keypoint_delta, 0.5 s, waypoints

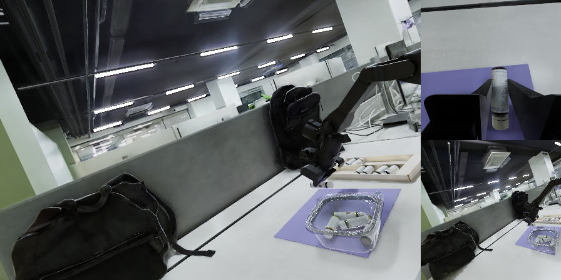R 287 335 786, -39 82 42, 83 11 55, 19. Camera 397, -2 6 100, 93 37 0

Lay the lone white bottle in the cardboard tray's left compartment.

R582487562581489573557481535
